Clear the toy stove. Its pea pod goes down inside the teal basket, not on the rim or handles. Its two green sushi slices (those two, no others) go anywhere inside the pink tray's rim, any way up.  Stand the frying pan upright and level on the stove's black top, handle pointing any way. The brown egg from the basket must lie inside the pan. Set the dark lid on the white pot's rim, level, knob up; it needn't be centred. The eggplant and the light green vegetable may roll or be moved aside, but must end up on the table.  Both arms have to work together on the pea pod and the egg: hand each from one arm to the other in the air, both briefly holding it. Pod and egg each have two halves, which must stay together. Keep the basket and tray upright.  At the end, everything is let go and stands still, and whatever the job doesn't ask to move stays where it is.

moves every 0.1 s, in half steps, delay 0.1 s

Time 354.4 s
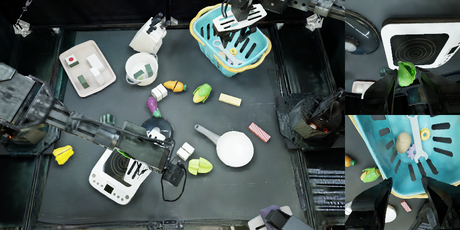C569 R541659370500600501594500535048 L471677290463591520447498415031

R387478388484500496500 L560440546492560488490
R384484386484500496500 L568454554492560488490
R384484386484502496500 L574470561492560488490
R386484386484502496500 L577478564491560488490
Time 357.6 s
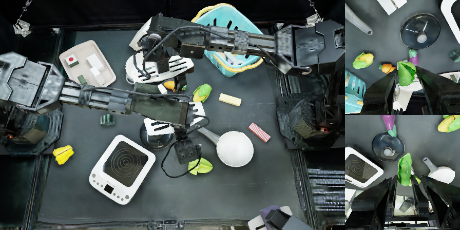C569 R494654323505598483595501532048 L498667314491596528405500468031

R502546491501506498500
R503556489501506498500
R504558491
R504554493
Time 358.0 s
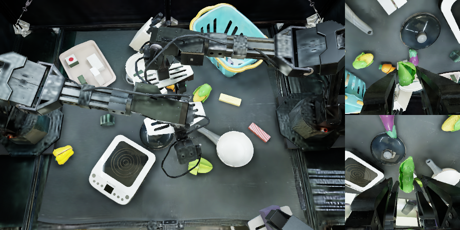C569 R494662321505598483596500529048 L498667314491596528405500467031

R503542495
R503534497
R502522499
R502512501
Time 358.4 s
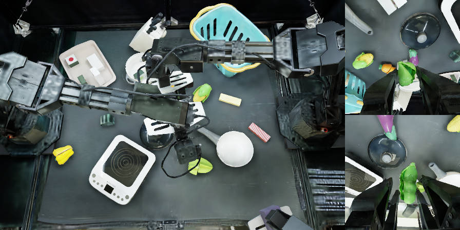C569 R495668320505598483596500528048 L498667314491596528405500467031

R502508501
R502508501
R502508501
R502508501
R502506499
R502506499
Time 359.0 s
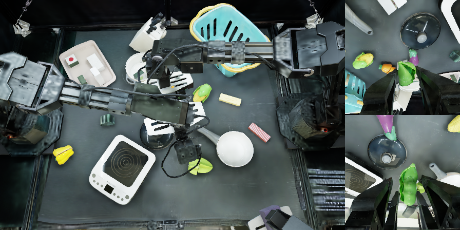C569 R495668320505598483596500528048 L498667314491596528405500467031

R502504499
R501504502
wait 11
R500502500500500500460
R500500500500500500460
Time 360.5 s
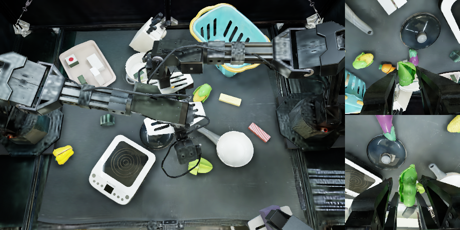C569 R495668321505598483596500528033 L498667314490596528405500467031

R500502500500500500468
R500500500498500501471
R499500498498500501471
R500500500500500500471
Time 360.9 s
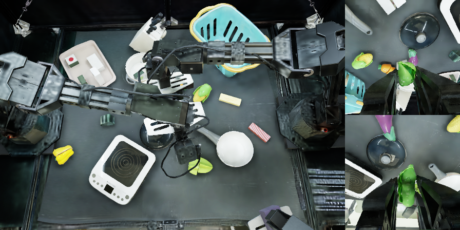C569 R495668321505598483596500528030 L498667314490596527405500467030

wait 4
L500500500500502500521
L500500500500502500521
L500500500500500500518
L496500501
L496502499
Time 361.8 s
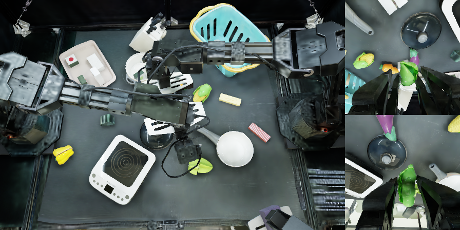C569 R495668320505598483596500528030 L498667314491596528405501468050

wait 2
L498486494
L500472492
L503452481
L502438470
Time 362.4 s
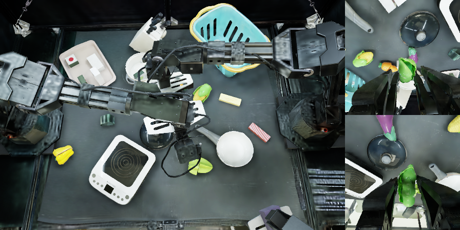C569 R495668320505598483596500528030 L498662314490596528406500466050

R510496516 L491450451
R521494532 L478464435
R538486558 L474478435
R546472579501506504490 L477482444
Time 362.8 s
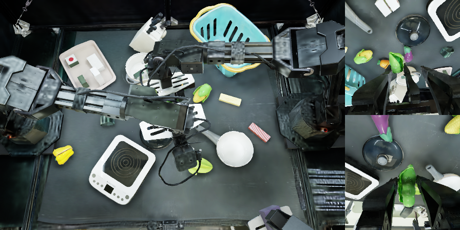C569 R498670324508598482595498530030 L496657305489595528406499467050

R558464600508530506490 L483488467
R570464614516550504490 L488494485
R577462624519564503490 L492494494
R582464629521568503490 L495494497
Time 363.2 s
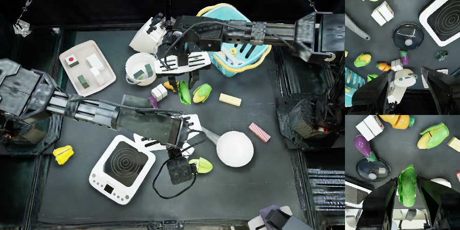C569 R510665342503599488600497506030 L494656301490596528405500468050

R585466630521570503490 L495494497
R585466632521570503490 L495494497
R587468632521570501490 L496494499
R587470630521570501490 L498498499
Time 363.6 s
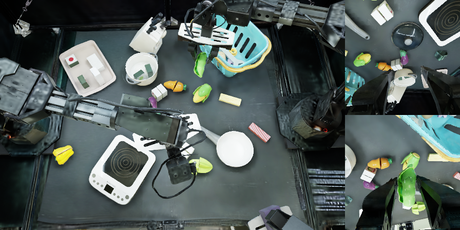C569 R524660365500600499593499463030 L493655301490596528405500468050

R589470629523570500490
R589470629523568500490
R586496628522568498490
R581520625522570498490
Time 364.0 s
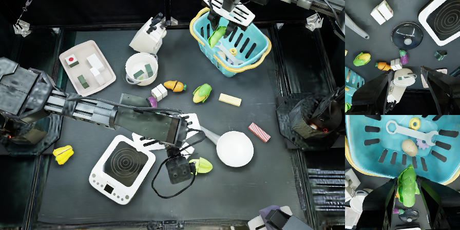C569 R539657388503599511569506428030 L493655301490596528405500467050

R559574594520570499490
R538618562520568497490
R513634532514544496490
R502630514508520498490
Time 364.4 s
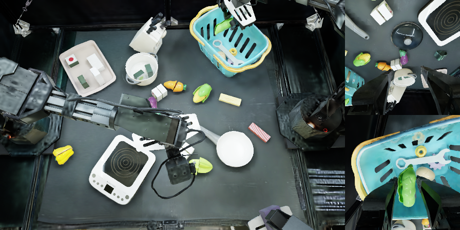C569 R547673401509598520534515407030 L493655301490596528405500468050

R497612505504506499490
R499596502
R498572501
R499554498
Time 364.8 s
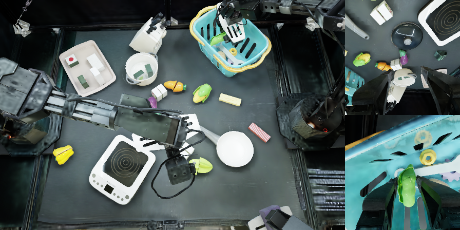C569 R546689402510597521532517407030 L493655301490596528405500468050

R499532498
R501516498
R502508499
R501506498
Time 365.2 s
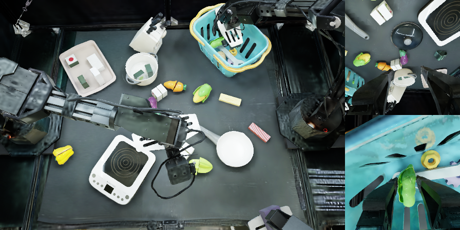C569 R546693402510597521532517407030 L493655301490596528405500468050

R503506497
R502506499
R502506499
hold
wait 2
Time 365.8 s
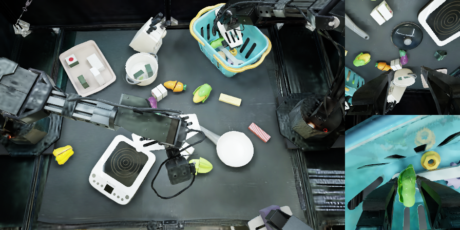C569 R547693402510597521532517407030 L493655301490596528405500468050

hold
R500500500498500499516 L516506506
R500500500500500500516 L534516511
R498496501500500500513 L563530518490486492490
L580544528479470485490
L598552540468450473493
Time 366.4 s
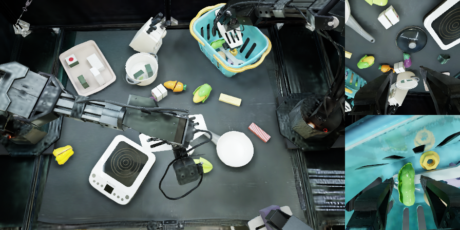C569 R547694402511597520532516407044 L501658301493597522408502461042

R498496501 L607556544460440465500
R498478501 L608566539455438463500
R497458503 L605572536455438463500
R495426503 L584578527458444466500
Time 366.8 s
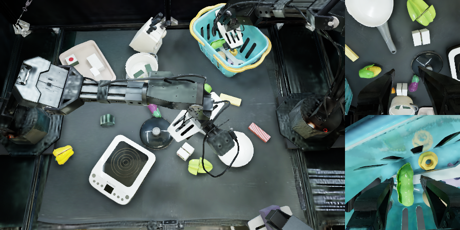C569 R547692401512597519532514406044 L519667308512599497430507428040

R493402506 L561590519461448471500
R493388506 L538580510474464480500
R495386503 L522558506484478486500
R497400503 L512530505492490492500
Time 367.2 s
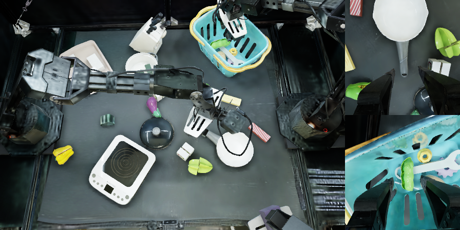C569 R547676401512597519532514406044 L527681310527595485450500413040

R497414503 L505508505497496495500
R497444503 L503500510
R497468503 L503496510
R497484503 L503494510
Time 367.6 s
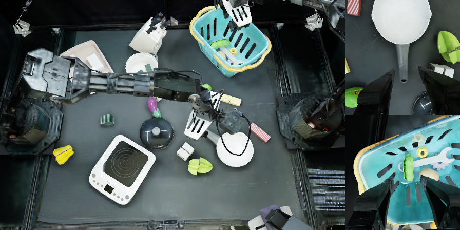C569 R547667401512597519532514406044 L527683309528595484451500413040

R497486505 L505492509
R497486505 L502494508
R497486505 L502496506
R497488505
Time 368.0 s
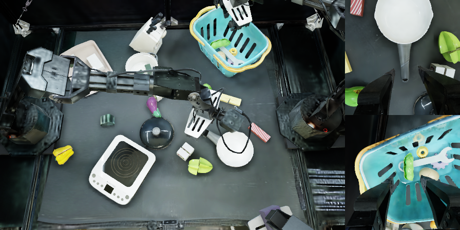C569 R547667401512597520532515407044 L527683310529594484452500412040

R499492502
hold
hold
hold
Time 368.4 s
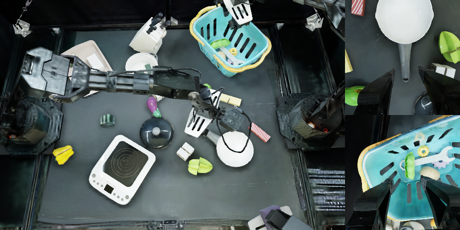C569 R546666402511597520532516407044 L527682311530594484452500412040

hold
L504514499500504500500
L509524495500506500500
L514542492501508502500
L518558489499506502500
L520560488
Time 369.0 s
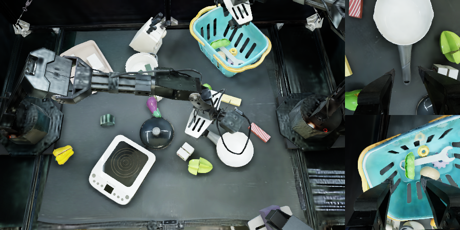C569 R546666402511597520532516407044 L528687310529594483449500414040

L520556488
L518544489
L513536488
L510524489
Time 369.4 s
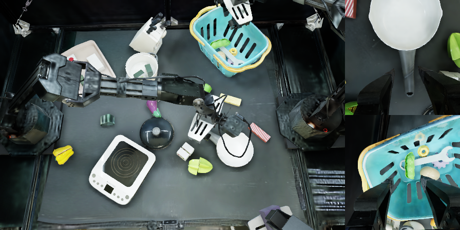C569 R546666402511597520532516407044 L530693310529594482449500414040

L508518490
L508514490
L508510490
L506512490
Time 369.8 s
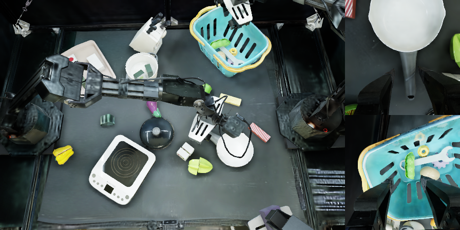C569 R546666402511597520532516407044 L531694310529594482449500414040

L504514491
L502510491
L502504493
L502500493
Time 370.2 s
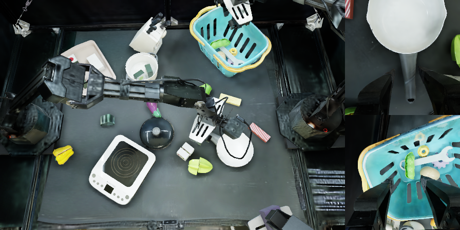C569 R546666402511597520532516407044 L531695309529594482448500414040

L501502496
hold
hold
hold
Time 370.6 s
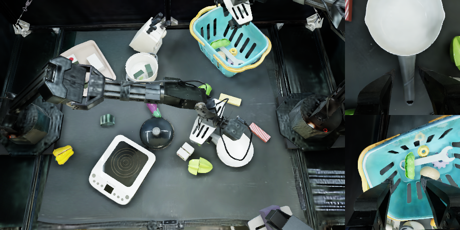C569 R546666402511597520532516407044 L532695309529594482448500415040

hold
L501500502500500500460
L499500502500500500460
L499500502500500500474
L500500500500500500474
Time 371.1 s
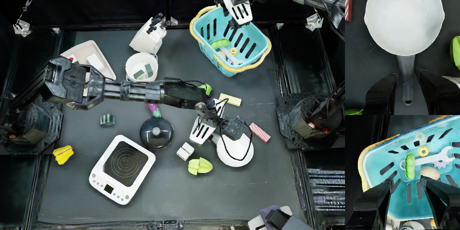C569 R546666402511597520532516407044 L532695308529594482448499415026

L501500502500500500474
L500482500
L499466502
L498434501
L498406501
L474378497
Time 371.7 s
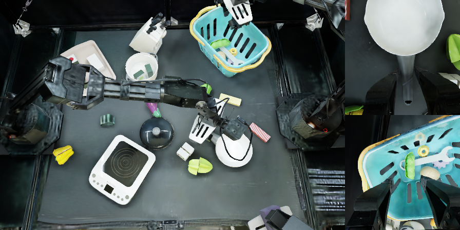C569 R546666402511597520532516407044 L530690308525595482447498415026

L448364493500500494490
L403394487
L366434480
L346468475
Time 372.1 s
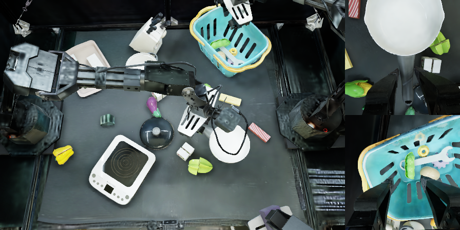C569 R546666402511597520532516407044 L517672307528594482448499415026

L341486472
L339498473
L340502475
L339506477
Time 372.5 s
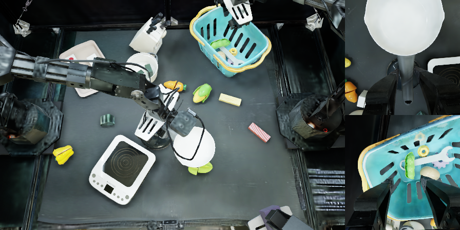C569 R546665402511597520532516407044 L490669303529594482447500415026

L339508477
L339514477
L337518478
L356540481
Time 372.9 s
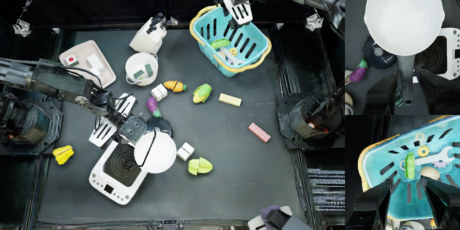C569 R546665402511597520532516407044 L462668298531593481447500415026

L372564485
L409582492502500506490
L439588496502498506490
L465580499502498506490
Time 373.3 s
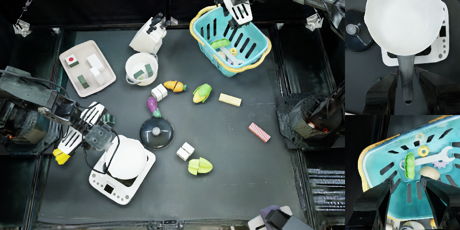C569 R546665402511597520532516407044 L447678296532593481447501415026

L475568500502498508490
L482548501502500508490
L484534502502500508490
L486524502502502508490
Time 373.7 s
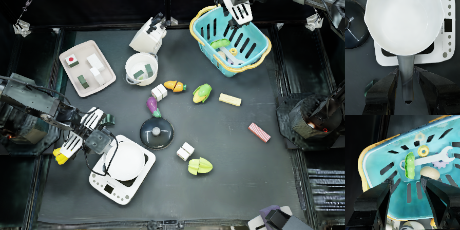C569 R546665402511597520532516407044 L446683296532593481448501414026

L484522502502502508490
L484522502502500508490
L484522502502500508490
L488516503502500506490
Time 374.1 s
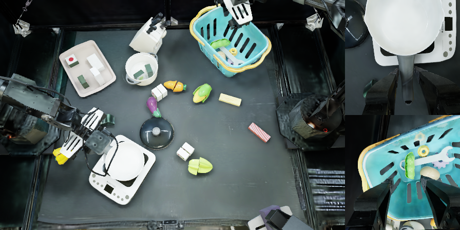C569 R546665402511597520532516407044 L445685296530593482448500415026

L492510502
L496506501
hold
hold
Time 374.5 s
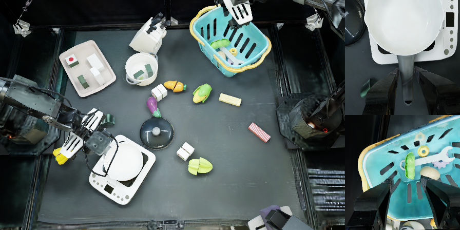C569 R546665402511597520532516407044 L444686296529594482448500415026

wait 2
R497514490 L500500500500500500514
R494526479 L500498500500500500514
R496534468494480502500 L500500500500500500512
R494536462490460503500
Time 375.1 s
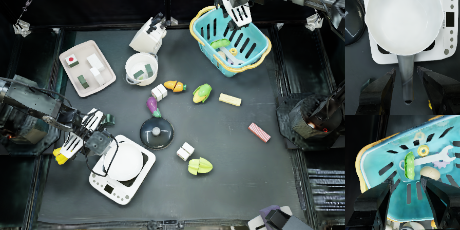C569 R546669400510597520535516408044 L444686296529594482448500415039

R495530466485442504506
R496528470481434505506
R497526474479430506500 L500482500
R502524477479432508500 L500468500
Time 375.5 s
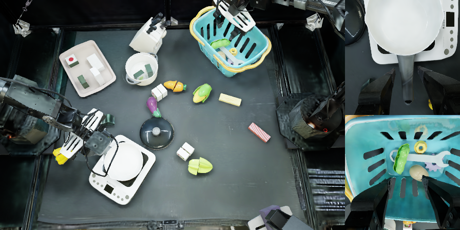C569 R543673395500599513570509429049 L443686296529594482448500415039

R500526475479432508500 L504444499
R499530473479432506500 L510424497
R499534473478432504500 L510412497
R501536473476430504500 L510408497
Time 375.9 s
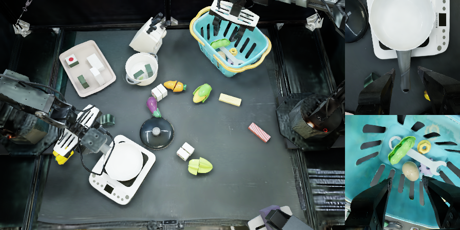C569 R543676391493600500594506468049 L442676296528594482448499415039

R498534476482450503500 L510420497
R494530477488470503500 L510430499
R494520485492486502500 L508454500
R497516488496494501500 L510472499
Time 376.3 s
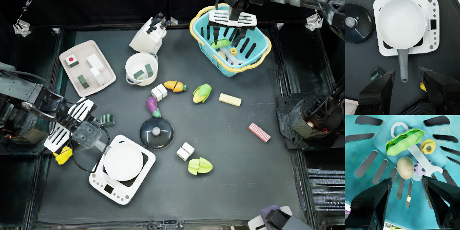C569 R543680388493599491599507491049 L442666296528594482447499415039

R499512490 L510484499
R500512492 L510486499
R502510491 L510488499
R501510489 L510488499
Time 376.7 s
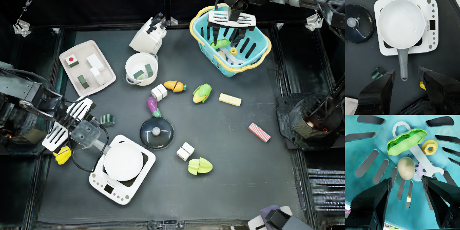C569 R543680387492599491599507492049 L443665296528594482447499415039

R500508492 L508490500
R500508494 L504494499
R499504498 L502498499
L502500499
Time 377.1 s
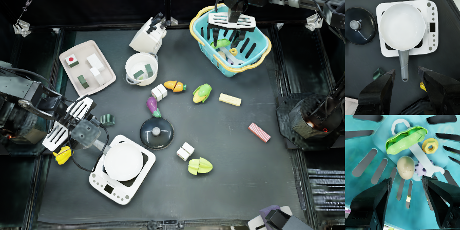C569 R543681387493599490599507492049 L443664296529594482448500415039

L502500499
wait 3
R498512499503508503500
R497526497508514506500
R495542497512516507500
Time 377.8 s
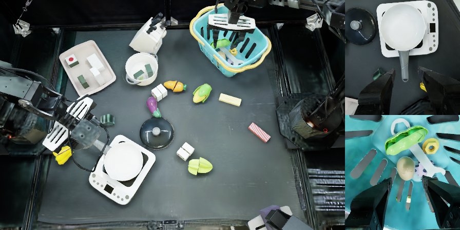C569 R543684386491599491599508489049 L444664296529594482448500415039

R495546497515516508500
R496542499510510508500
R499538502505506505500
R501530502
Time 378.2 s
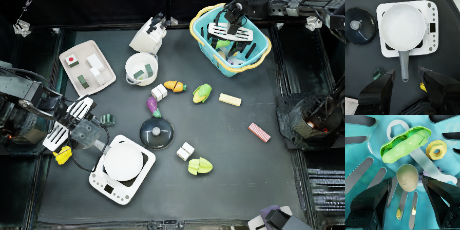C569 R542692386487599498598513483049 L444664296529594482448500415039

R501528502
R502518499
R501508502
hold
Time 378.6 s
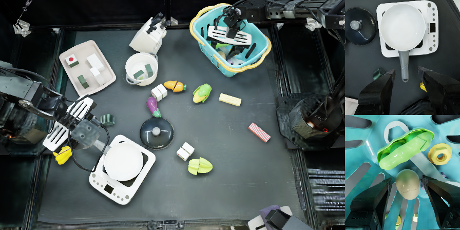C569 R542696386487599498598513482049 L444664296529594482448500415039

hold
hold
hold
R501500502500500500460
R501500502500500500460
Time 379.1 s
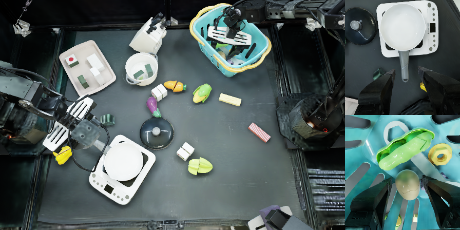C569 R542696386487599498598513482042 L444664296529594482448500415039

R501500502500500500460
R501500502500500500460
R501500502500500500460
R502482501 L509498502503504503500
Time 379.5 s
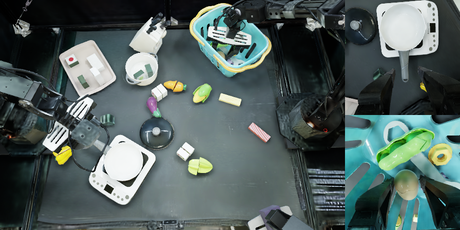C569 R542696386487599498598513482042 L444664296529594482448500415039

R505464503 L518496505508508506500
R505432505 L527494509511514510511
R504402515 L534494511513516511511
R507372519505498503490 L544492517516518512506
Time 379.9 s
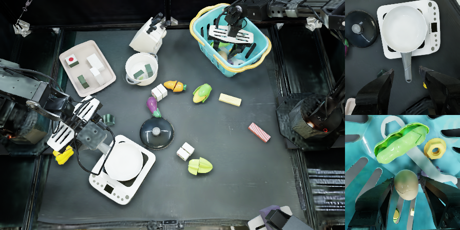C569 R543689385489599495598510483042 L448663296523596485442502419049

R510356520 L551490519519518516500
R499344502502488499490 L560488523521522517500
R488340485499480498490 L564488524522524521500
R457382441499476496490 L571484526525528522500
